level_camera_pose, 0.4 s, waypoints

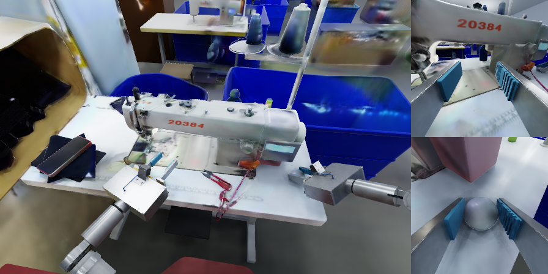R 314 568 378, -40 64 65, 85 0 52, 45. L -121 472 363, 51 3 86, 86 -2 -51, 50. Base. Head 9 46. Camera 586, 0 72 70, 100 0 0
R579642344460564565585500552045 L470618341551503586586498449050 B500500500 E500500

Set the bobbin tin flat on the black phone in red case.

R578633341461564566586500551035 E499500
